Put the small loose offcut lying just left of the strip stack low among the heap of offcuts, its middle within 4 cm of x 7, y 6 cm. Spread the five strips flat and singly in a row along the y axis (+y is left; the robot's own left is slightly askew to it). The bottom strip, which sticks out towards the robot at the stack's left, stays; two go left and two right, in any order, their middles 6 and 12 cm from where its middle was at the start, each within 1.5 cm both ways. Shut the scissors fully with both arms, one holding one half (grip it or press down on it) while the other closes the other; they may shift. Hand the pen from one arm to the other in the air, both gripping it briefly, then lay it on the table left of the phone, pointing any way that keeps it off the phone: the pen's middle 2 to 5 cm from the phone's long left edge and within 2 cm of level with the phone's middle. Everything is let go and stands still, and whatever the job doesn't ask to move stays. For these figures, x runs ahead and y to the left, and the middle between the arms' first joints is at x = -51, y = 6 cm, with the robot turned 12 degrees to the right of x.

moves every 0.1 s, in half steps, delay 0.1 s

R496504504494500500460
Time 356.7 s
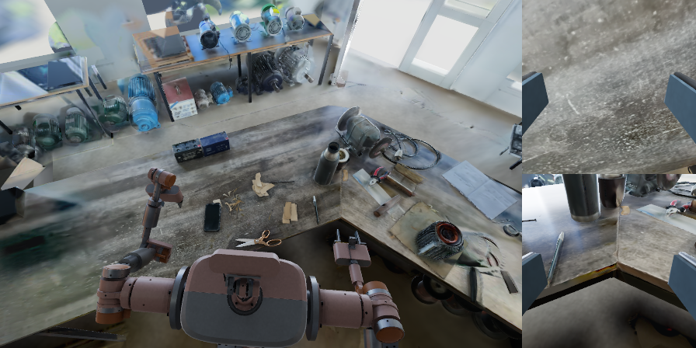C557 R603818378506535594600502493078e604797227 L395819409499600503600501494078e384799348

R493506510489500500460
R485508519479498499475
R478510526470496499491
R475512529466498500500
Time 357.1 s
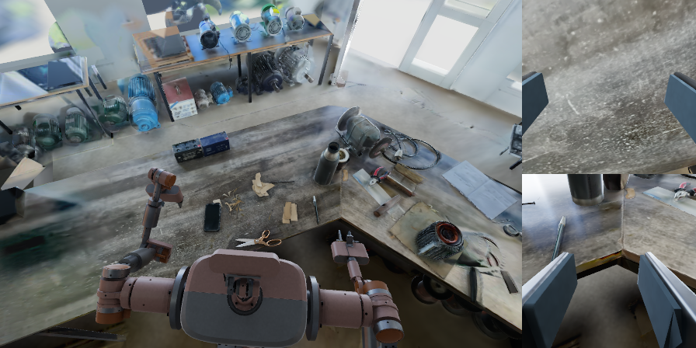C557 R600822380505550587600501494037e602803235 L395819409499600503600501494078e384799348

R475508531469498500500e470560619
R472506534469496500500
R472508534466496500500
R472508534466496500500
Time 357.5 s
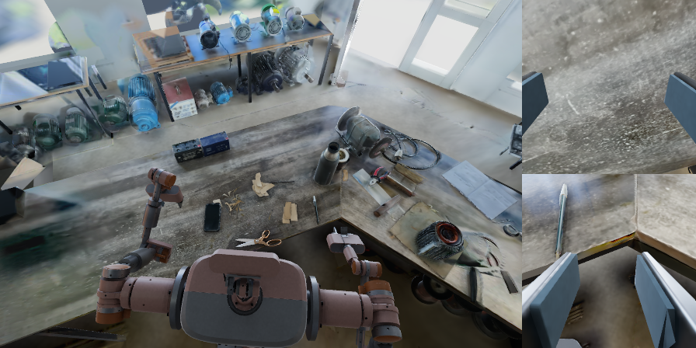C557 R595826385503570571600499496035e598813260 L395819409499600503600501494078e384799348

R472508534467496502500
R471508536466496500500
R469508534466496500500
R468508533466496500500
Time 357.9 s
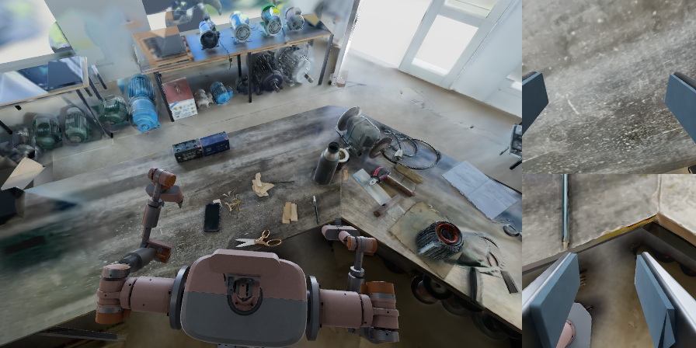C557 R590829390502586551600499499035e595816288 L395819409499600503600501494078e384799348

R469510532466496500500
R471508533466496500500
R469508532466496500500
R469508532466496500500
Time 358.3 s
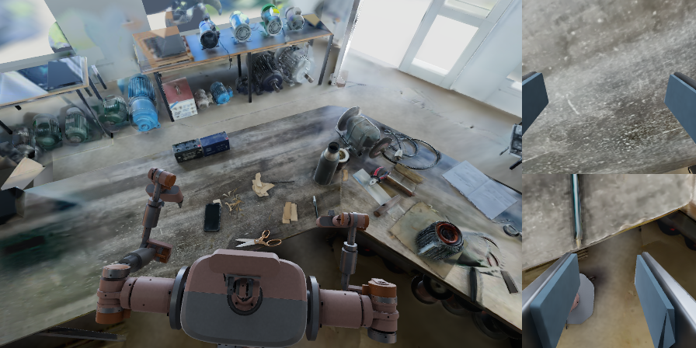C557 R584833395501596527600499501035e592812311 L395819409499600503600501494078e384799348

R468510530465494502500
R473508524465494502500
R479508521466496500500
R486510520480498500500
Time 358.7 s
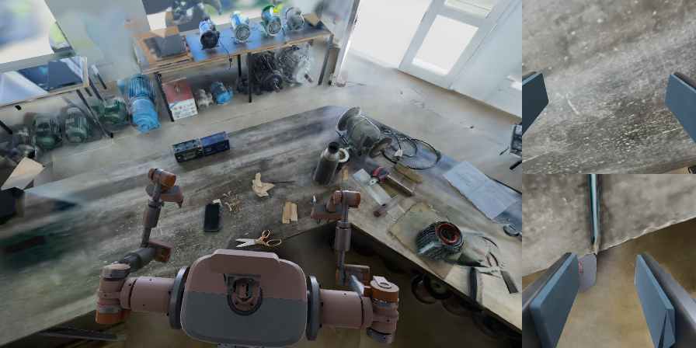C557 R580836399500600502600500503035e589806326 L395819409499600503600501494078e384799348

R489512517
R490510516
R492510511
R493508510e509498503
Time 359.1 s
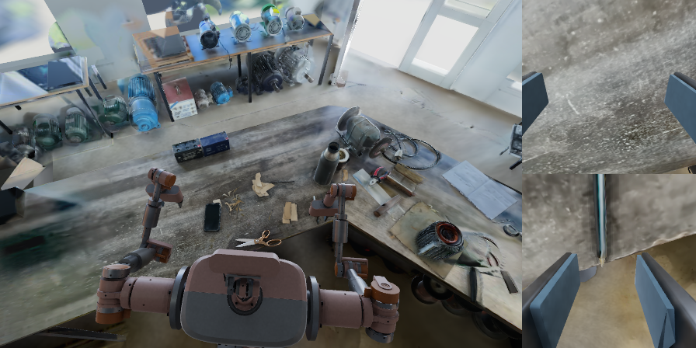C557 R579839402500600499600500504035e588804331 L395819409499600503600501494078e384799348

R493508510e510498504
R493508510
R493508510
R494502506
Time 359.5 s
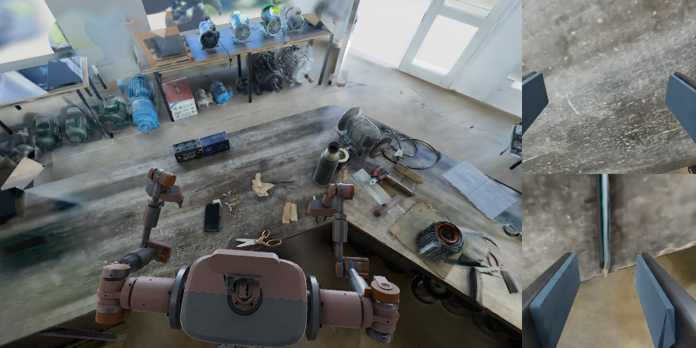C557 R578842403500600499600500504035e589803331 L395819409499600503600501494078e384799348

R496498504
R497496503
R497496503
R496496501
R496496501
R497496503
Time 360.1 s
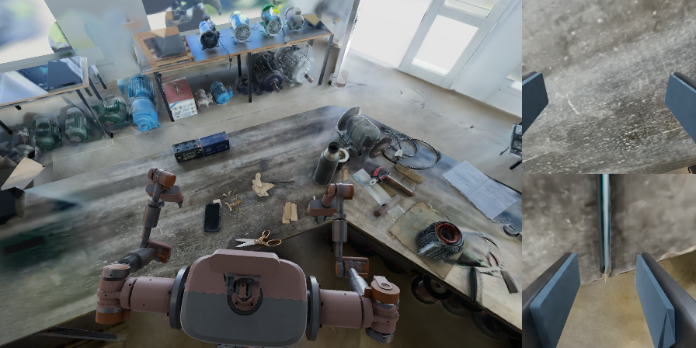C557 R578842404500600499600500504035e589803331 L395819409499600503600501494078e384799348

hold
hold
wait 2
R500506500500500500493
R500512500500500500493
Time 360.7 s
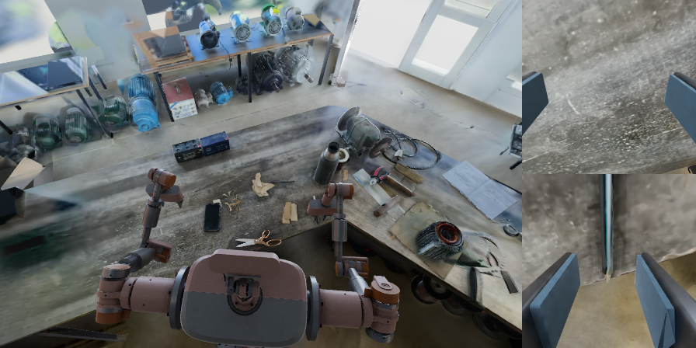C557 R578842404500600499600500504031e588803332 L395819409499600503600501494078e384799348

R500512500
R501512501
R500514500500498500500
R500512500
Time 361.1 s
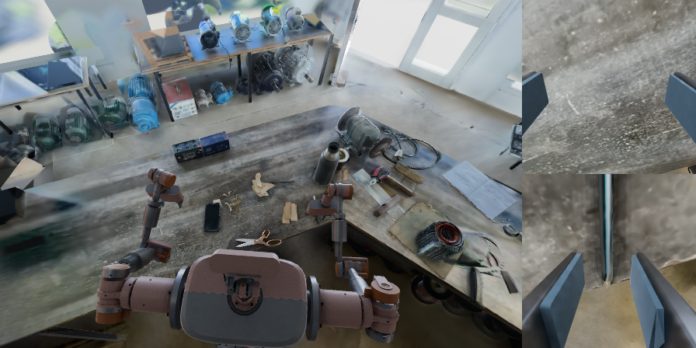C557 R578844405500600500600500505029e588804331 L395819409499600503600501494078e384799348

R500512500
R500514500
R500512500
R500512497e511504494
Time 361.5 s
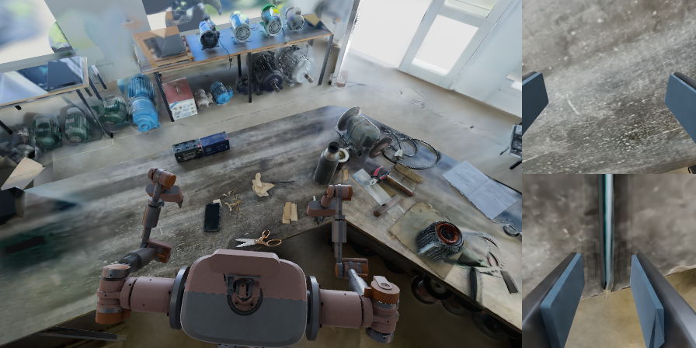C557 R578846405500600500600500505029e589804330 L395819409499600503600501494078e384799348

R499512499e513504496
R503512500
R503510500
R501510499
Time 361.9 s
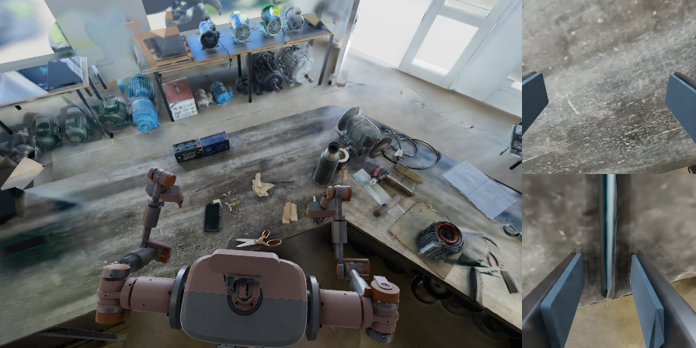C557 R577848405500600500600500505029e590804330 L395819409499600503600501494078e384799348

R500512500
R500512500
R500500500
R500500500
R501502499
R501498499
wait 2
R500500500500500500472
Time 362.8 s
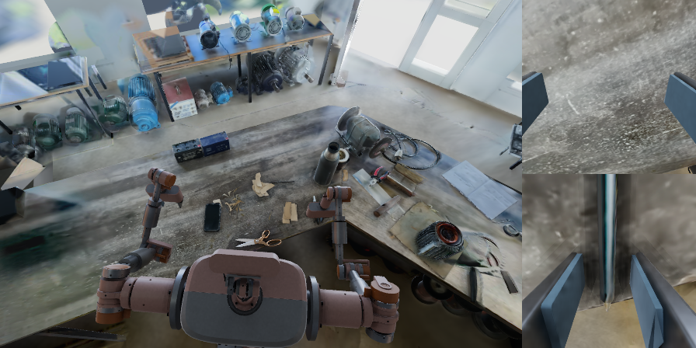C557 R577849405500600500600500505029e590805329 L395819409499600503600501494078e384799348

R500500500500500500472
R500500500500500500490
R500500500500500500493
R500500500500500500493
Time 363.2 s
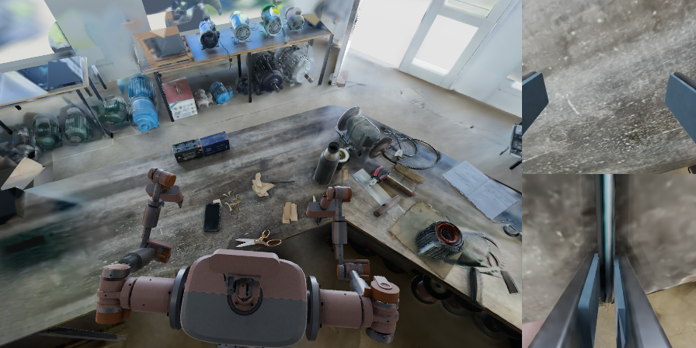C557 R577849405500600500600500505008e590804330 L395819409499600503600501494078e384799348

R500500500500500500493
R500474500
R500450500
R500440500
R500438503
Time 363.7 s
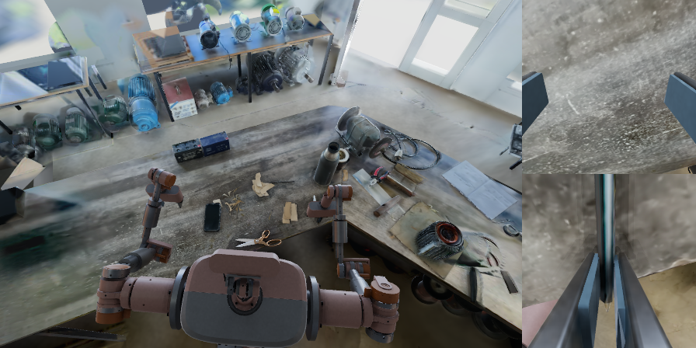C557 R577842403500600499600500506008e590804331 L395819409499600503600501494078e384799348

R500462503
R500486503
hold
hold
